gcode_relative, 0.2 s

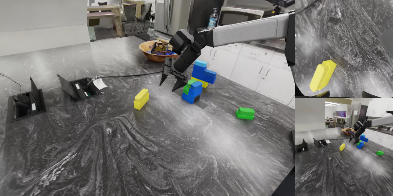R 530 14 96, 52 -4 -85, -75 -49 -43, 64. Camera 288 568 460, 43 -69 -58, -84 -54 2

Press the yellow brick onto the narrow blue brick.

G91 G1 X13.1 Y15.3 Z-7.7 A5.1 B0.5 C-5.0 S67.6
